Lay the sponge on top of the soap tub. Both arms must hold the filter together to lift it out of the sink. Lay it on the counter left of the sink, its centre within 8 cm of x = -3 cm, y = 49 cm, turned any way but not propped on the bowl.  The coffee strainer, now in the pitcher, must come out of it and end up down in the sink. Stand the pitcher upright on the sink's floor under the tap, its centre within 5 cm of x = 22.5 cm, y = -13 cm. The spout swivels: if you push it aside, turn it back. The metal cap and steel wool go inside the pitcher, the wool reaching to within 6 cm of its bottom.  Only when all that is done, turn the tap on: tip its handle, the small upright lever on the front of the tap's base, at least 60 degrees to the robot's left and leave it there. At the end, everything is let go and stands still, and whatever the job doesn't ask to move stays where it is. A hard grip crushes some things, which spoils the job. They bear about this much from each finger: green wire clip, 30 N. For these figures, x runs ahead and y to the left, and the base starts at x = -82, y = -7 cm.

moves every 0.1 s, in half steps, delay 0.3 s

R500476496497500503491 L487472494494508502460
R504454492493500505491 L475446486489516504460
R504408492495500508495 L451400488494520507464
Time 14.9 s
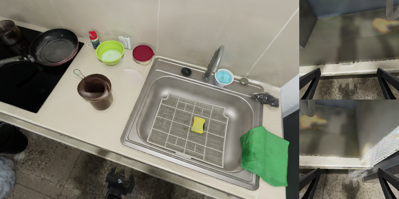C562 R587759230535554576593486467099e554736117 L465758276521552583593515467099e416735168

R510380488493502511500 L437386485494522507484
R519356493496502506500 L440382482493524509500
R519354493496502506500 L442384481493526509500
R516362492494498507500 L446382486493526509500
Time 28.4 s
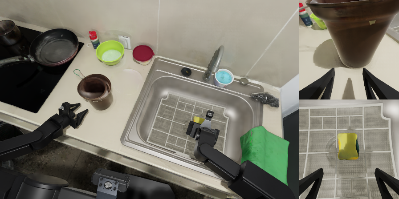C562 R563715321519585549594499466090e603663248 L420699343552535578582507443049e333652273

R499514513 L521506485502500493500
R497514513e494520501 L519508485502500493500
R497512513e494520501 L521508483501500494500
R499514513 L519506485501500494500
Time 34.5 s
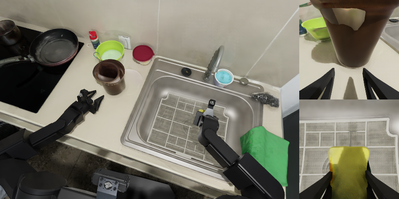C562 R569718337516585550595501468047e600667253 L435701364551527581584504446049e345682286

R542444539 L505462503487504513500
R543450535500502500490 L506468501487504513500
R540444540502500500490 L509468496487506513500
R540444540 L509470494485506514500
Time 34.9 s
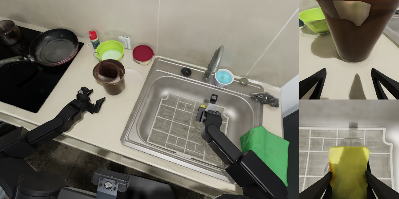C562 R572710342515585551596500471047e601663254 L433700364549542576583504444079e345678287

R540444540502502501490 L509466496487506513500
R537446545502500501490 L514464490487506513500
R534448547502498501490 L517464486485506514500
R532450548e491490523 L525460484486506511500
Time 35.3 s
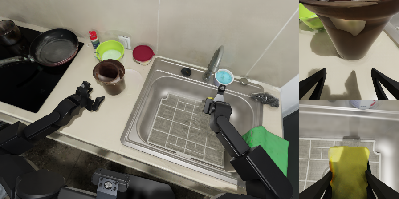C562 R579698349516584552596499473047e601658255 L434696362546557568581504442079e345674291

R524458558e484494537 L529456483486506510500
R521466569503498503490 L540458476482510510500
R523470569 L542456478486510510500
R527478570 L542450478486508510500
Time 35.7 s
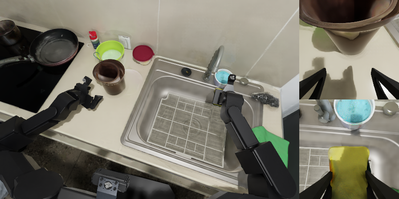C562 R587689356515584553597498475047e600654258 L434690359539570559580505440079e348670296

R524488576 L542452469482508512500
R520496575 L545448473486510511500
R520500575 L546448470486510510500e537436553
R522504577 L544450469484508512500e532392548
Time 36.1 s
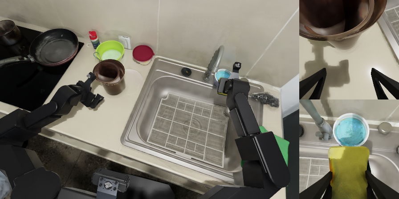C562 R592684369514583554597499476047e596651266 L438683353533582547578504438079e353665304

R522508573 L535446473490508517500
R517530562 L532446472488508517500
R516550548 L536452469485508516500
R513560536 L532450480492506516500e541382517
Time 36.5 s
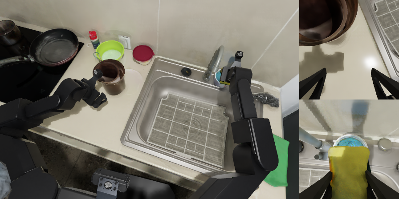C562 R596683383513583554597500477047e589649277 L444673347528589535576502435079e359650312

R503544522 L523468492494504510500e530418507
R496526511498502500522 L516474500496500509500
R491514506498498500522 L514478499492498508500
R489514505498498500520 L523474494494502508500
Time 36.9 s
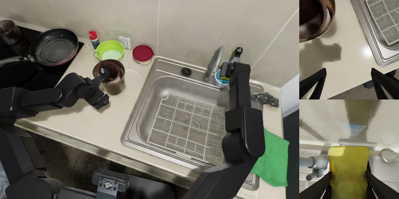C562 R599689390514583554597500474047e582648285 L449666340522594524572501430079e363632315

R489514505 L519470502498502507500e527440502
R484514504 L515476503497500505500
R485514506 L512480507499498504500
R486514503 L515482503497500505500
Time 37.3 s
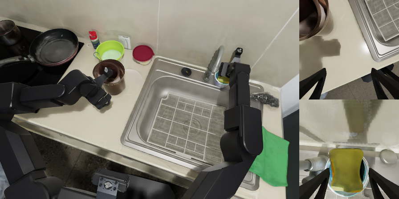C562 R600689390514582555597500475067e581648286 L450663337518597517571499430079e367624315

R489508505 L515480501497500505500e525446494
R496504501 L515478503497500505500e524438490
L509480512503498505500
L509490512
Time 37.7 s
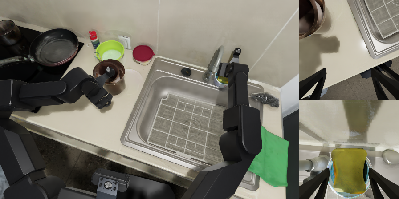C562 R598690391514583554597500475067e581648287 L452662335516598513571498429079e369619315

L509494510
L509492510
L509492510
L509492510
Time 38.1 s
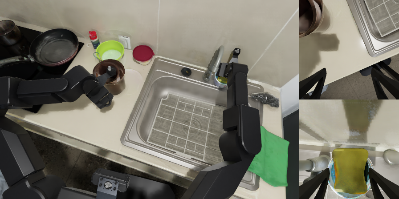C562 R598690391514583554597500475067e581649287 L452660335514598513571499430079e370613314

L506494507
L501494506
L501498504
hold
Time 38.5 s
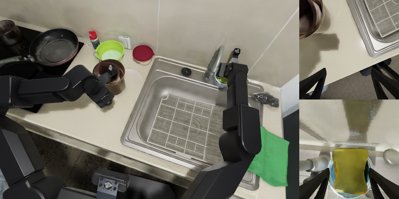C562 R598690391514583554597500475067e581649287 L453660336513598513571500430079e371613314

hold
hold
hold
hold
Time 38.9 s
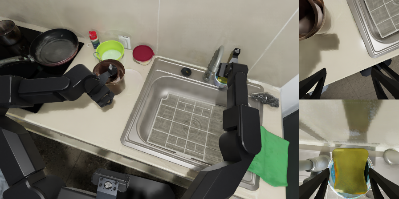C562 R598690391514583554597500475067e581649286 L453660336513598514571500430079e373612315

R498486490 L521508503498496499500
R496472482 L541516507495490497500
R489454472 L561528506493488498500
R501444461 L567538505489488496500e571486532
R505444462 L562536502489490496500e566486526
R501456451504498501513 L554530512494486499500
R499462436504498501513 L562524512493484496500
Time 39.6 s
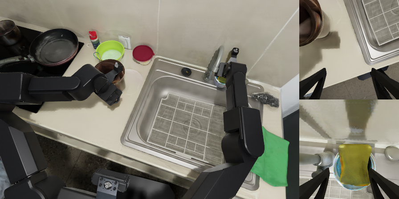C562 R595687386514584552597499475067e584648283 L463663338516598512577495436079e381611319

R500470430504496501508 L565530507490486494500
R501494426 L564536503488488494500
R496504423 L563532504490486494500
R497504418 L565530505490486494500
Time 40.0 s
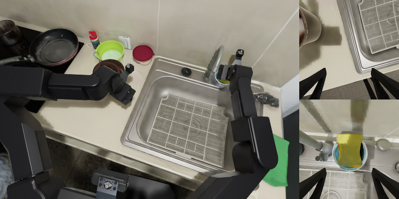C562 R596680376514583554597499475079e592648273 L474668341516598512583493445079e394612324

R500496447 L543520498491494496500
R500498447 L539524501491492496500
R499502434 L545530506493488496500e542548521
R502508415 L562544502491488496500e559562525
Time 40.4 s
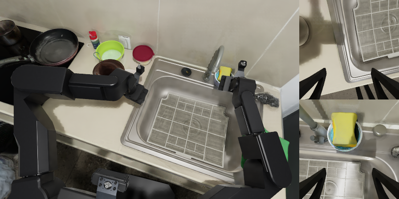C562 R596683363514583554597499476079e599651261 L486673342517598510587490451079e406617330

R503500444 L542534494489494496500
R501504451497500503500 L537532500491494496500
R498516441495500505500 L539536509495490495500
R504526423493500506500 L552552504493490496500
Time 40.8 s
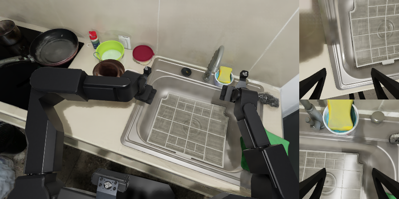C562 R596685352514584553597499476079e603652251 L494680343518598508590487458079e414624333

R507514445495500503500 L534542496491494498500
R504516456493502506500 L527538500493494497500
R499530451490502509500 L527544508497494495500
R503548436484500510500 L538562503493494496500
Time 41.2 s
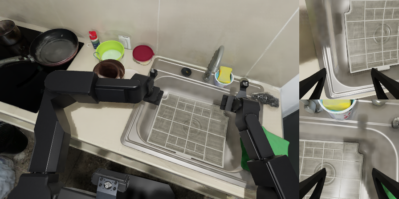C562 R596691342511587549597502476079e605653243 L502686344519598507592484463079e421631334

R508526455489502507500 L523552494492496500500
R510528463490502509500 L520548497496496499500
R499544461485500514500 L519554504
R507558451479504513500 L520570499494498499500
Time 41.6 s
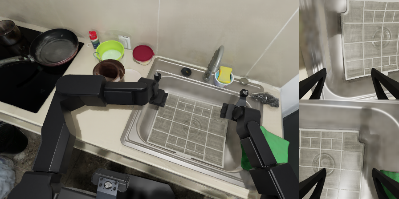C562 R596698334505591542596506474079e606653238 L507695345520598506593483467079e427639335

R512556454479504513500 L519584493492498500500
R515554457479504513500 L516578498
R517556459478506511500 L510574500
R516534472487506507500 L503552497
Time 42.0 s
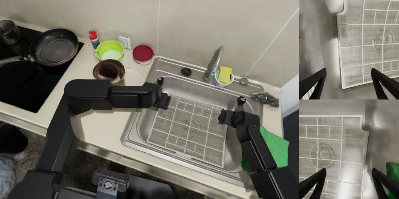C562 R593707328495595532596513475079e606655236 L512704347522597508593481467079e431646335

R513526478489504507500 L503542497
R507524478490502509500 L506538499
R511526479489504507500 L505544495
R507524480491502504500 L502542491
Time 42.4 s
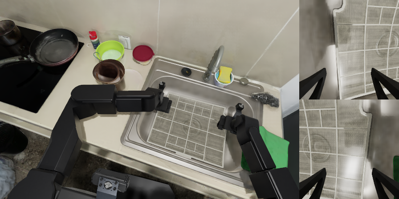C562 R593716323489597522595517472079e606656236 L513713348522597507593481468079e433654335

R505516486493502506500 L501532494
R503514487493502506500 L501528496
R507512488495502503500e500488502 L503526495
R503514487495502503500e501486504 L502528493
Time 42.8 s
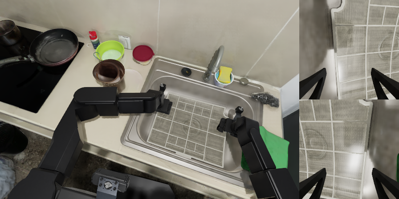C562 R594720320486598516594519470079e606657236 L514719348522597507593481468079e434657335

R508506490494502501500 L502528493e503528495
R508496498 L500526492
R508494500 L501520487494500499500
R506492499 L502508491
